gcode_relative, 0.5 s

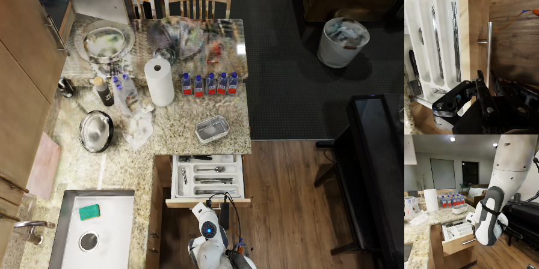R 481 197 -35, 47 -5 -88, -88 5 -47, 14. Camera 105 257 1585, 46 -2 -89, -4 -100 1

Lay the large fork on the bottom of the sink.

G91 G1 X69.4 Y-27.0 Z12.7 A0.6 B11.2 C0.1 S14.2
